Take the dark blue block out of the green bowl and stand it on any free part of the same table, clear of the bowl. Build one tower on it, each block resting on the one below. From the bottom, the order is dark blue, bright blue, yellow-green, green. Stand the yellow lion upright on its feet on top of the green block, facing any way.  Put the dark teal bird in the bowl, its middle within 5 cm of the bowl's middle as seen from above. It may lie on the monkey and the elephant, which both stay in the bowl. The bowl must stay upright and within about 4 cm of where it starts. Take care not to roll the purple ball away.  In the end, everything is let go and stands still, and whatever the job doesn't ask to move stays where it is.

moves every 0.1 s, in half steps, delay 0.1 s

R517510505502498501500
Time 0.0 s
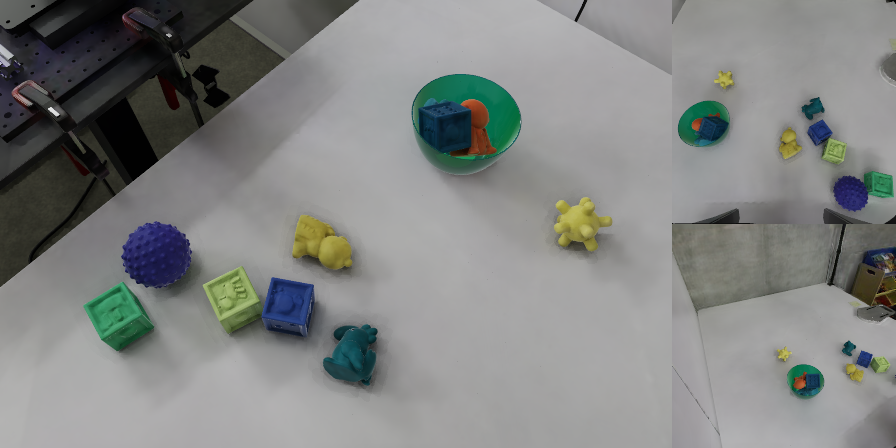C562 R464579363557567453436500423073

R535520509503498503500
R575542510506500507500
R609562513509506510500
R635574506510520508500
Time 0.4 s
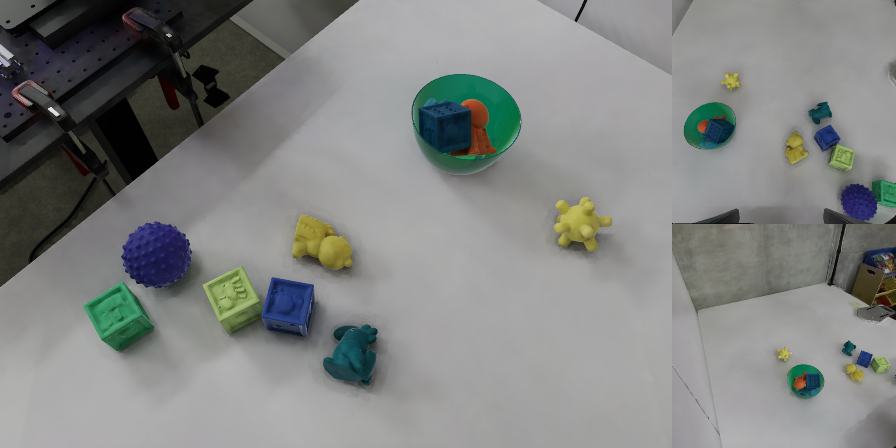C562 R472581365559567455439500421073

R643574498509532506500
R649570492507544503500
R650570490506552500500
R650576497505556498500
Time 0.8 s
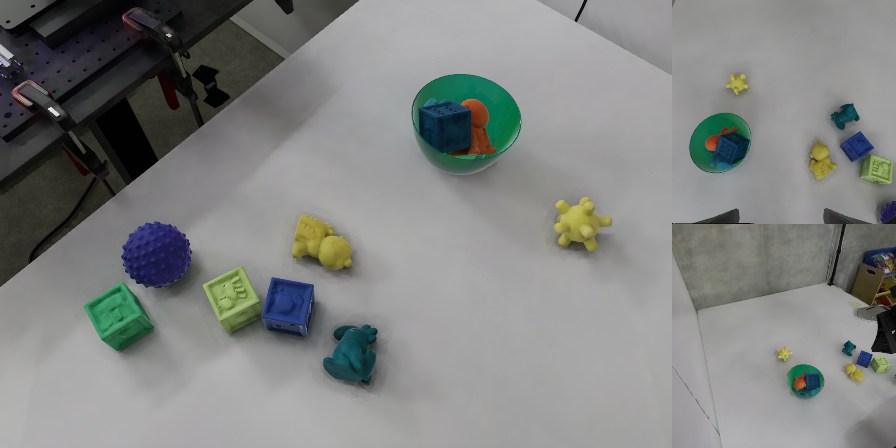C562 R498592366552571453432501427073

R645584503506558496500
R637596513506558496500
R633604518507558494500
R618620529507554494500
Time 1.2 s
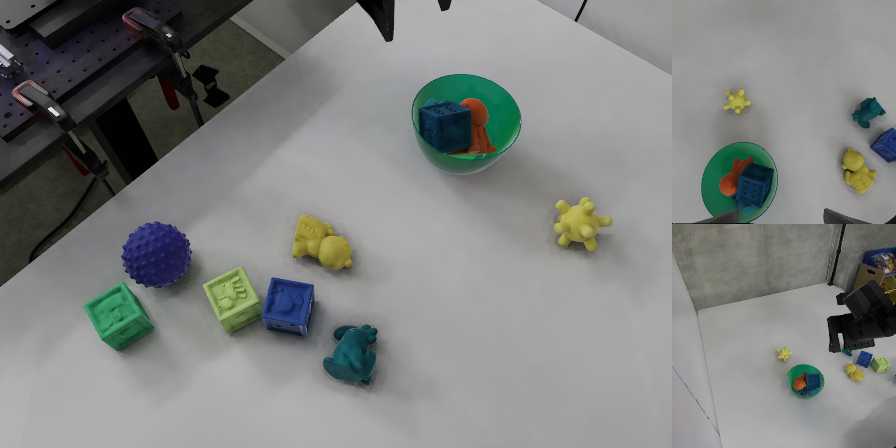C562 R524605368539573444417502445073

R608632538506552491500
R550640532506548500500
R506644522504544506500
R486616499503536503500
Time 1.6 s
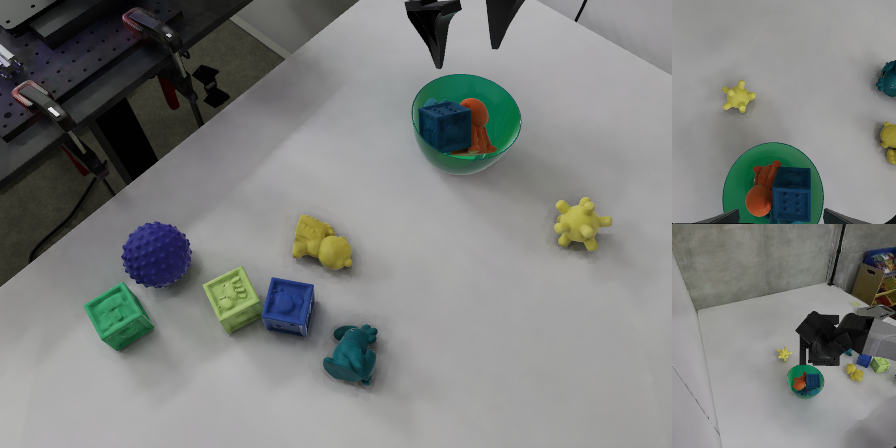C562 R538624375525576440407503464073

R496586483500528496500
R495556485499518497500
R484550492500512504500
R481550495501508509500
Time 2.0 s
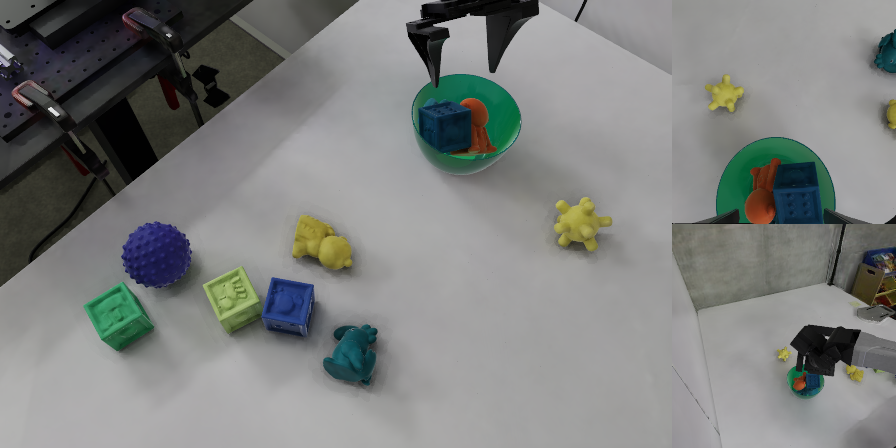C562 R540632375522575438404507474073

R479550494500506511500
R481546495500506511500
R481546495500506511500
R483542495501504509500
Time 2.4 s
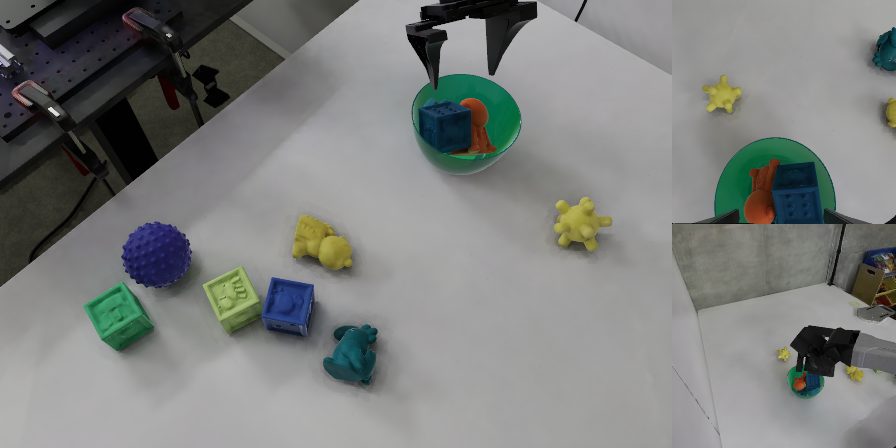C562 R540633374521575438403507476073

R484532496502504507500
R493514497
hold
R502496501
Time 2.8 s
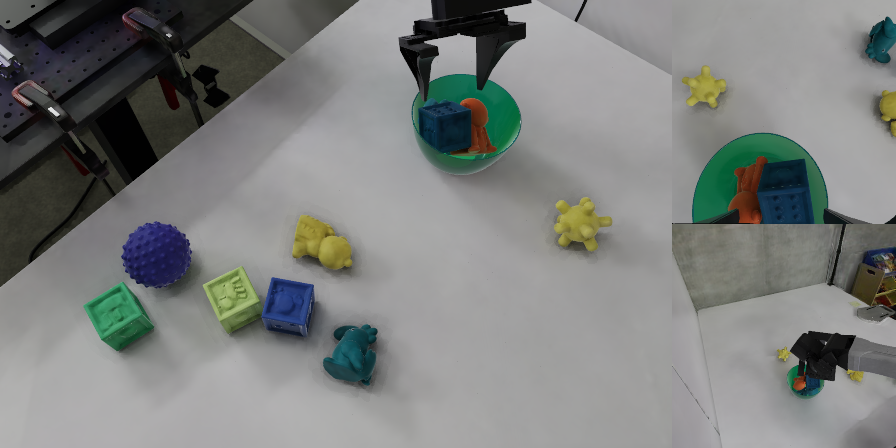C562 R537638374516577438403503478073

R504492500
R504492500
R504492501
R504492500
R504492500
R504492501
R504494501
R502496501
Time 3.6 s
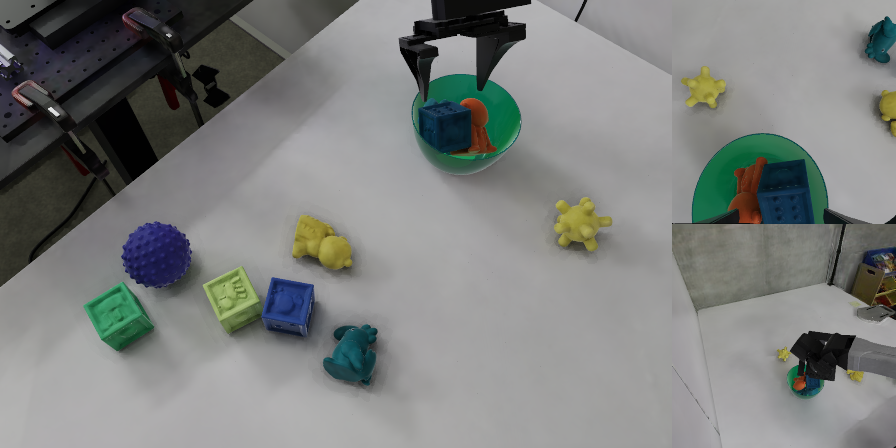C562 R537638374516577438402503478073

R502496501
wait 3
R502514501497498503500
R503530499496498505500
R499544491493498508500
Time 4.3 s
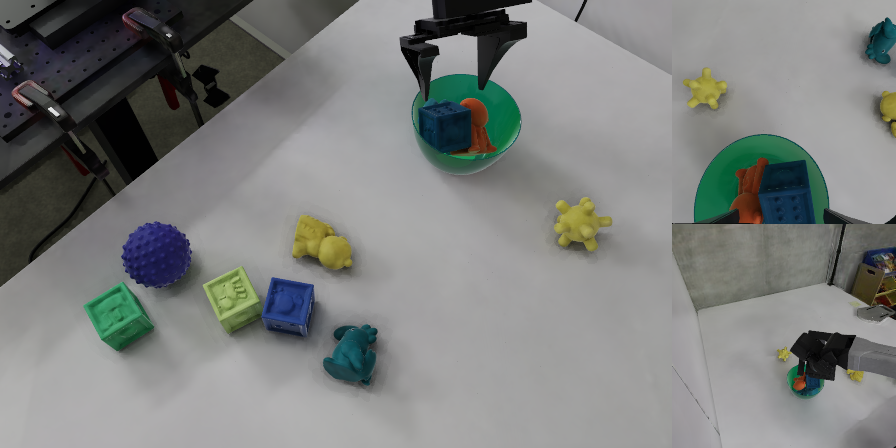C562 R538638373517576437402504478073

R491556484492498510500
R492554482492498510500
R488552482494498510500
R488554482496498509500
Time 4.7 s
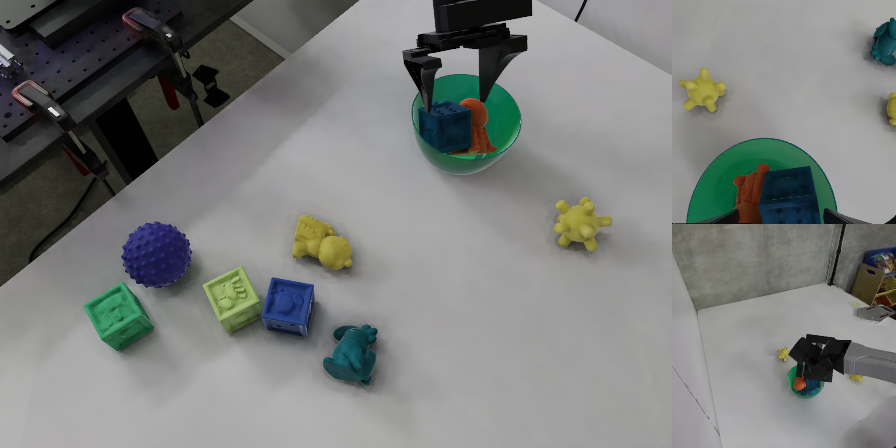C562 R539643372517574435402503478073

R488554482499498508500
R482552484498498510495
R484550487500498511495
R486542492500498511500
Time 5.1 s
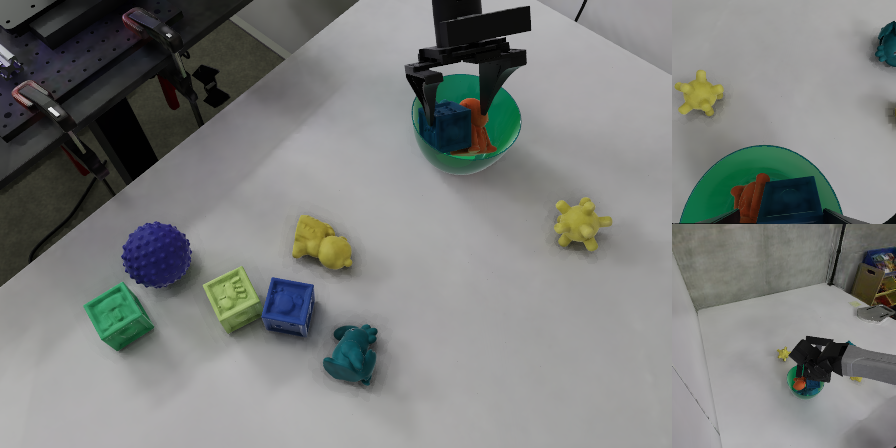C562 R540646369517573434402504478068

R493532497500496506500
R499518497
R499508497
R492510499
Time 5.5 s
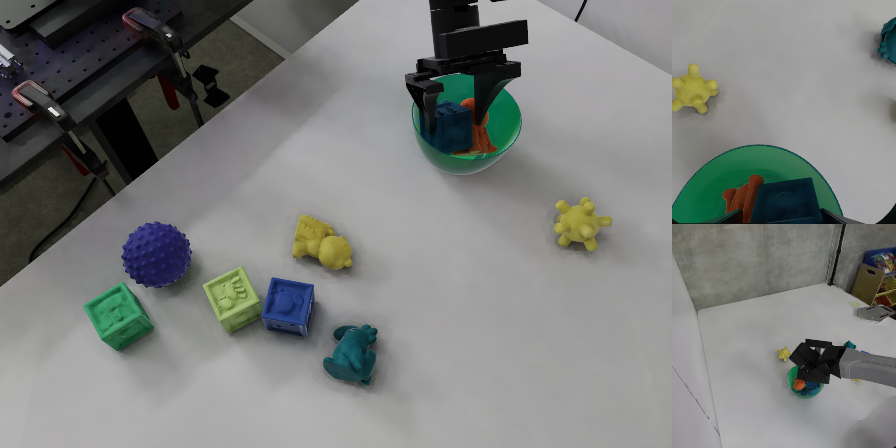C562 R539650369517573434403502478066

R492510499
R492510499
R492510499
R494506500
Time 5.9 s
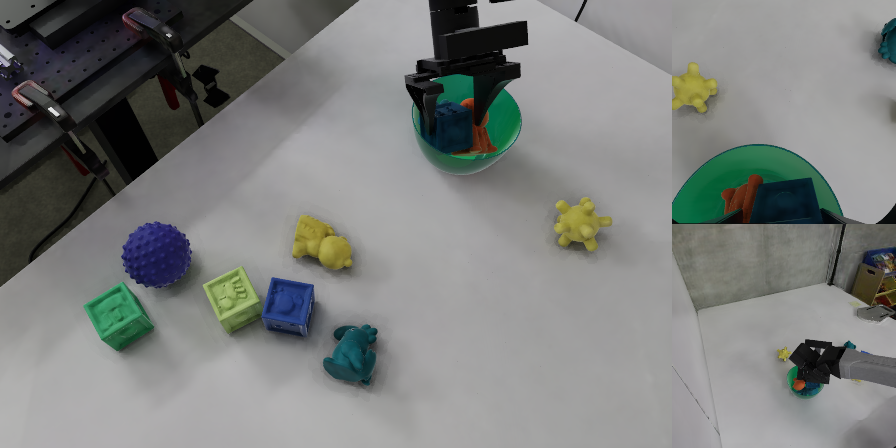C562 R539650369517573434403501477066

R496502499
hold
hold
R500496500
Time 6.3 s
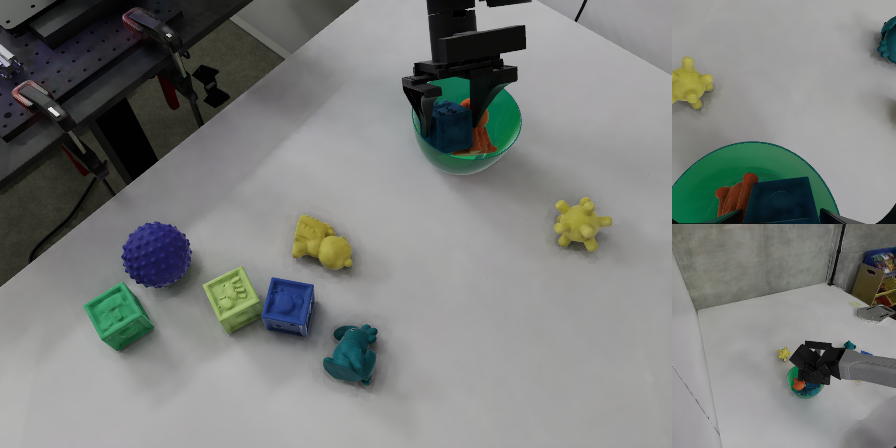C562 R538651369516573434403500476066

R502494501
R502494501
R504492501
R504492501
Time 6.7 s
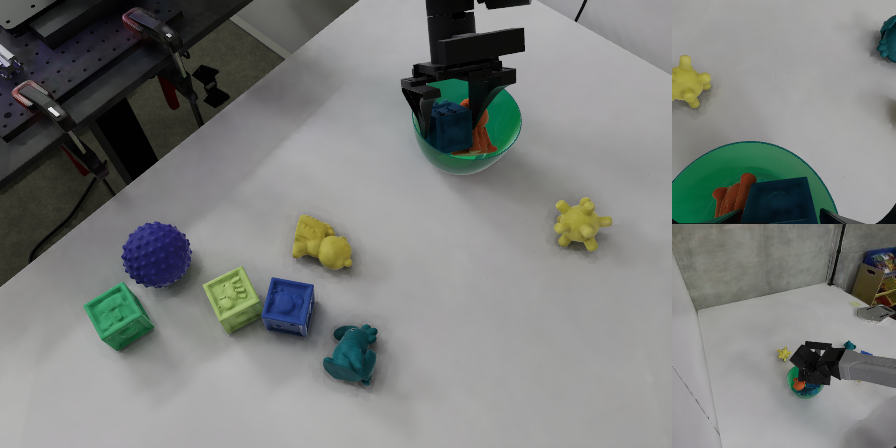C562 R538652369515573434403499477066

R504492501501500498475
R504492501501500498475
R504492501501500498486
R504492500501500498494
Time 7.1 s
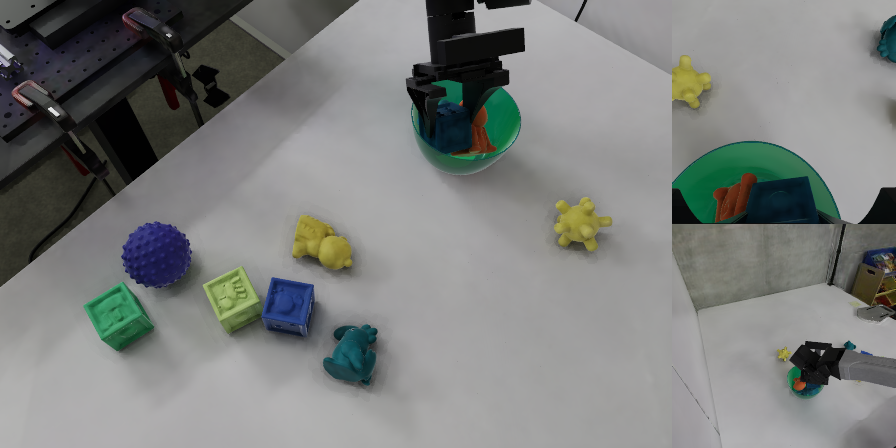C562 R538652369515573434403499477048

R504492500501500498494
R504492501501500498494
R511474500500500494490
R518456498499500491490
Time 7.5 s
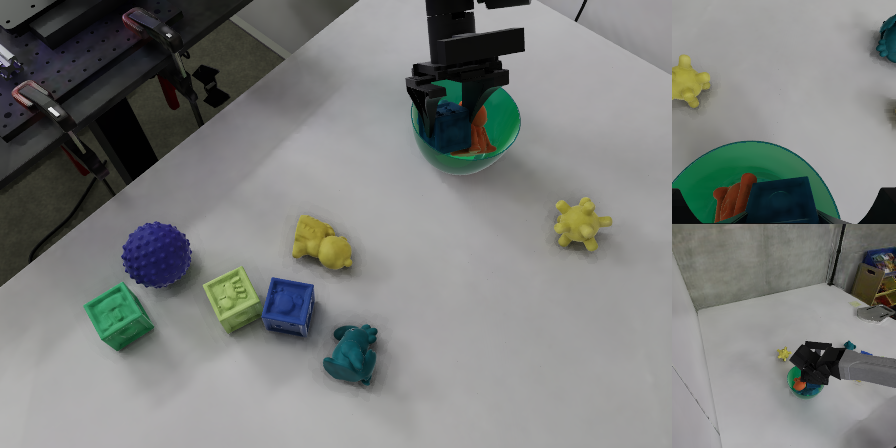C562 R538652369515574434403499476048

R525400497498500484504
R532350495494500476500
R525324497493500474500
R520312497494500472500
